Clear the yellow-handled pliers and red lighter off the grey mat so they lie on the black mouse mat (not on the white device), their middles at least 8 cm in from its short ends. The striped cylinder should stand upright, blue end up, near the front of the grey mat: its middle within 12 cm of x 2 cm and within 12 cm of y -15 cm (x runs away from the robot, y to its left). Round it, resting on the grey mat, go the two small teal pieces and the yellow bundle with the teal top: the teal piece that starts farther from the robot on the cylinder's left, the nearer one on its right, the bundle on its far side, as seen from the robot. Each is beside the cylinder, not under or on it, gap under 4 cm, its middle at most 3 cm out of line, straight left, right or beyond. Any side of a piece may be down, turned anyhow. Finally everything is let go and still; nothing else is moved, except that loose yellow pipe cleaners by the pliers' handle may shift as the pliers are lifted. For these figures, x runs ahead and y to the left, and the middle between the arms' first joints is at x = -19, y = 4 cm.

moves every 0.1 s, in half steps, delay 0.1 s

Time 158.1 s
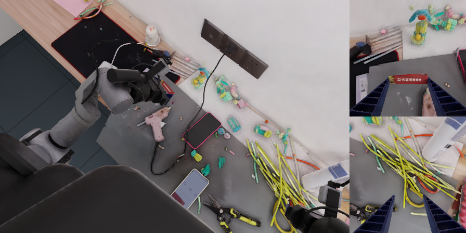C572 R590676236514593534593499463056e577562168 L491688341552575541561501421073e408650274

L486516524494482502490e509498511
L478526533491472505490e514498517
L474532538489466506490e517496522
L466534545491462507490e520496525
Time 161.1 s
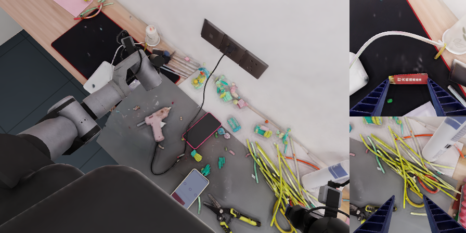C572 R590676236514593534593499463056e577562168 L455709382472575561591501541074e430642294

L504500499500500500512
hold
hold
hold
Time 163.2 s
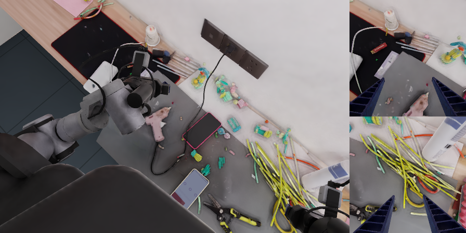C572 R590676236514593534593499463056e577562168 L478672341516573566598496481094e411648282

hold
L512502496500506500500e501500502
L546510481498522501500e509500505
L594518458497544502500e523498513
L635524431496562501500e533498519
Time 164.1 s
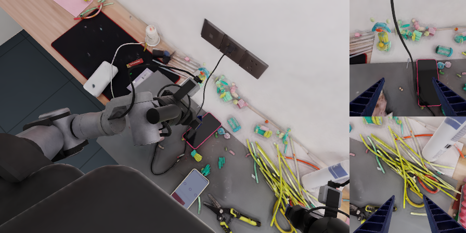C572 R590676236514593534593499463056e577562168 L518680314554575537561495421094e421646287

L622526291499600493500e554484526
L590528288500596490500e554480526
L559528297500588487500e556478525
L530530313500580490500e555476520
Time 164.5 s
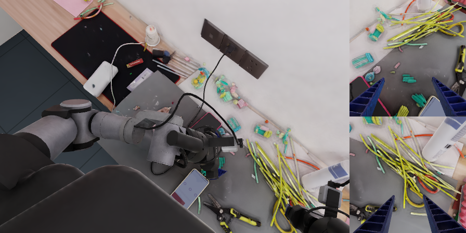C572 R590676236514593534593499463056e577562168 L542685269570571489491493401094e432643293

L507530339500570490500e553474519
L496530370500560487500e545474518
L487532403501548489500e540476515
L485530430503536490500e536478513
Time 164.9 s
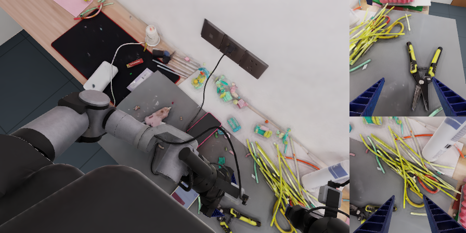C572 R590676236514593534593499463056e577562168 L543690237562564455444496417094e442638296

L487526452502528493500e529480510
L491520469503518495500e522486505
L497512487502510496500e512492503
L498504494e504496502
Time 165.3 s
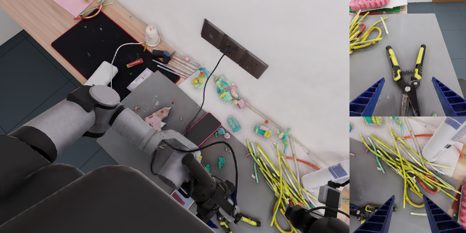C572 R590676236514593534593499463056e577562168 L541695227556562445430500429094e448635298

hold
hold
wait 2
L509512498
L518524494
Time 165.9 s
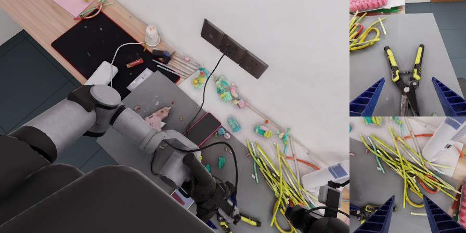C572 R590676236514593534593499463056e577562168 L541696227556562444429501430094e449634298

L519532492
L516530495501498502500
L510522497
L506518495
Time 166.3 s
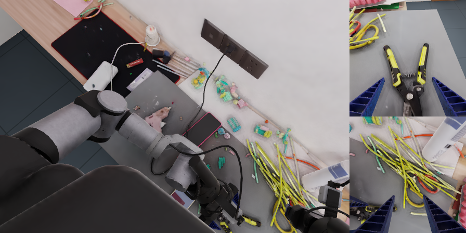C572 R590676236514593534593499463056e577562168 L545701225556562445429501429094e452636295

L503518495
L503516495
L503512495
L503512495
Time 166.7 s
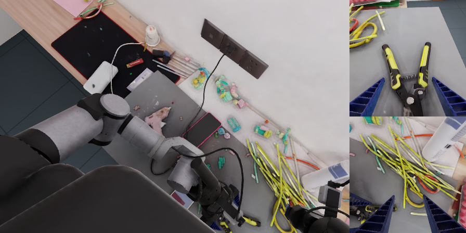C572 R590676236514593534593499463056e577562168 L546704224556562445429501429094e453637293

L503514495
L502514496
L500508497500500500460
L499502498500500500460
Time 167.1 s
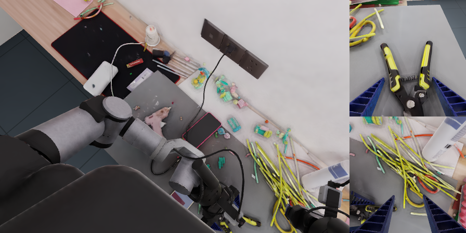C572 R590676236514593534593499463056e577562168 L547706224556562445429501429087e454637291

L500500500500500500460
L500500500500500500460
L500502500500500500460
L500502500500500500460
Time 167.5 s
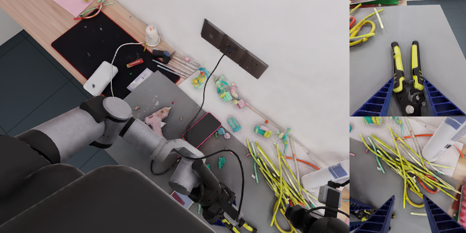C572 R590676236514593534593499463056e577562168 L547706224556562445429501429056e454637291

L500500500500500500460
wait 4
L497474502
L495448504
L485426522
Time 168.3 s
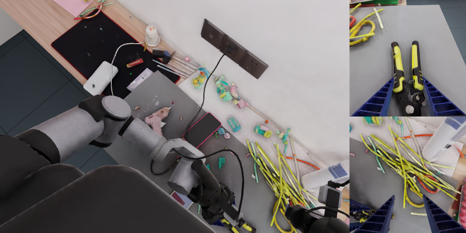C572 R590676236514593534593499463056e577562168 L546704224555563445429500429056e453636293

L470422539
L463444550500496497490
L462460545498494497490
L460472542499494498490
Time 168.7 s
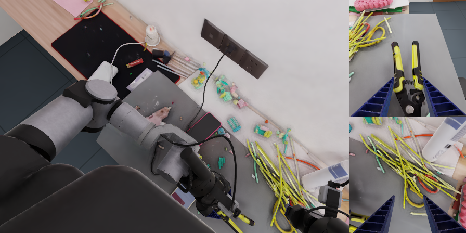C572 R590676236514593534593499463056e577562168 L539692232557562446431501428056e445632302

L460480547499488498490
L457488549499484498490
L454496552500484500490
L457494549499484498490
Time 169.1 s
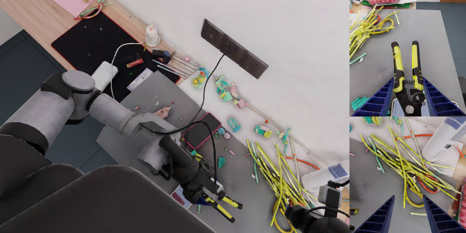C572 R590676236514593534593499463056e577562168 L530689243561562452438501422056e431630306

L456492550499484498490
L456494550499484498490
L477494529500490497490
L475494530499490498490
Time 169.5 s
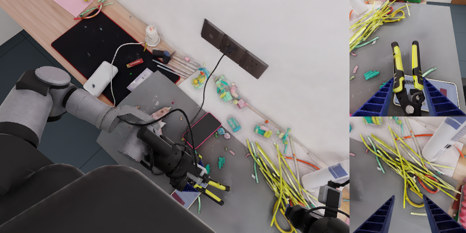C572 R590676236514593534593499463056e577562168 L521689254567562459447501415056e416628308

L464492544499486498490
L455498556500482500490
L476494527499490498490
L475494530502490499490
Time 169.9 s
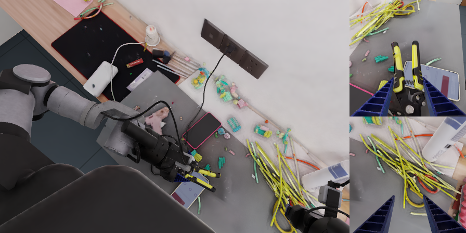C572 R590676236514593534593499463056e577562168 L513689262570562466456500410056e405624307

L466492545500486497490
L454498555500484500490
L475496530500490500490
L476494531499490498490
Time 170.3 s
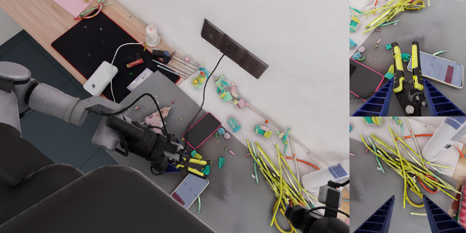C572 R590676236514593534593499463056e577562168 L506689271573563473464501407056e396619306

L466492545500486497490
L454500557500484500490
L476496527499490498490
L475498533502490499490
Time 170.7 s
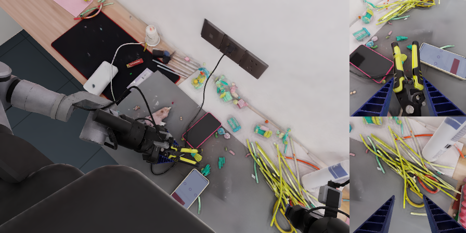C572 R590676236514593534593499463056e577562168 L499689279576562479473500404056e388613304

L464494544499486498490
L454498557500482500490
L475498533502490499490
L474490531502490499490
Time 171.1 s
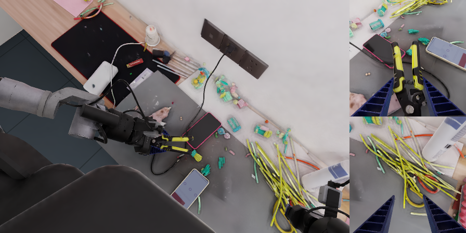C572 R590676236514593534593499463056e577562168 L491689288577562487483500401056e382608302

L465478546502486499490
L459480551500484500490
L457460555500482500490
L449444564502480499490
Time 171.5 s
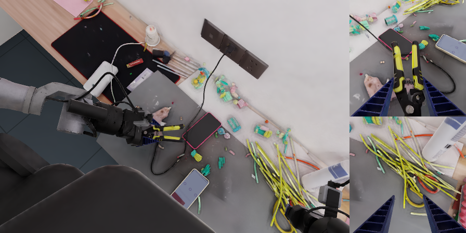C572 R590676236514593534593499463056e577562168 L483685297578562496494500400056e377600299

L457446555502482499490
L462458543500486500490
L483474521502494499490
L497490505
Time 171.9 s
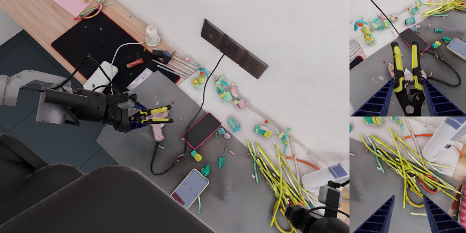C572 R590676236514593534593499463056e577562168 L475676308578562505506501400056e372587296

L503494498
L504496499
L504496499
L504496499
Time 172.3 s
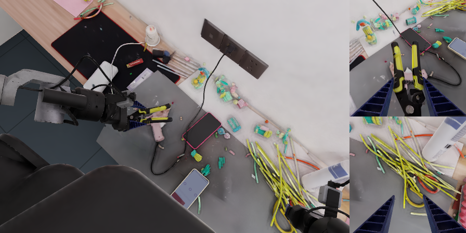C572 R590676236514593534593499463056e577562168 L474676308578563506507501400056e372586296

L504496499
hold
hold
hold
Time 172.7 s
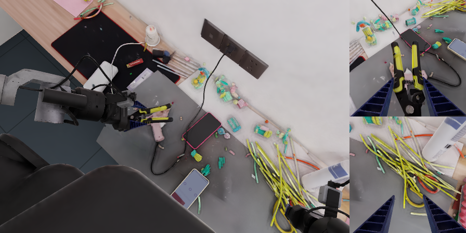C572 R590676236514593534593499463056e577562168 L475676308578562506506501400056e372586295

hold
L502500516502498499490e499506498
L504498560510490497490e496520495
L505492622522480495490e494540489
L500482676530470496490e496556488
L483466720533458494490e499570486
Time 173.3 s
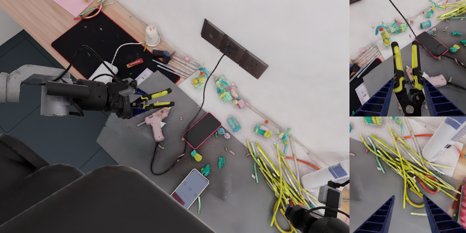C572 R590676236514593534593499463056e577562168 L476674326578559520516511402056e371592294

L452454745534446491490e505580481
L407454753527436492490e511588478
L363464736518428491490e520592477
L324488703506422488490e529592475
